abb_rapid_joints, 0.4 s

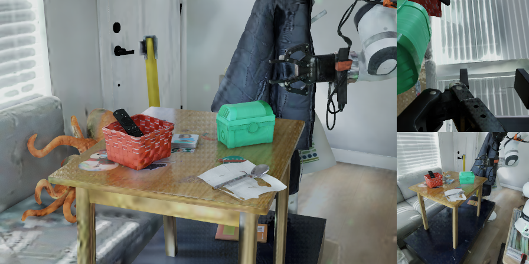R joints -41 -22 1 -153 107 111 -38, 505 -147 184, 92 40 -3, 7 -7 100, 49. Camera 300 1217 486, 27 -90 -33, -96 -29 0
MoveAbsJ [-41.0,-21.9,1.3,-152.6,107.1,111.4,-37.7], vmax, fine, tool0;
g_MoveTo 48.9;

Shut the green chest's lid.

Stop;
